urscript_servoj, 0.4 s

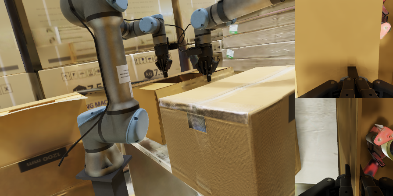R joints -27 -123 -62 -85 90 -83, 451 100 227, 0 1 -100, 58 82 1, 12. L joints -93 -91 -97 -81 90 31, 492 327 271, 0 0 -100, -57 -82 0, 1. Camera -561 2 389, 90 39 -20, 36 -92 -18
servoj([-0.4780, -2.1439, -1.0874, -1.4773, 1.5765, -1.4507]) # right
rq_move(220) # right
servoj([-1.6162, -1.5966, -1.6934, -1.4161, 1.5718, 0.5492]) # left
rq_move(253) # left

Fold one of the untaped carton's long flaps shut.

rq_move(255) # right
servoj([-1.6159, -1.5985, -1.6968, -1.4131, 1.5713, 0.5499]) # left
rq_move(255) # left
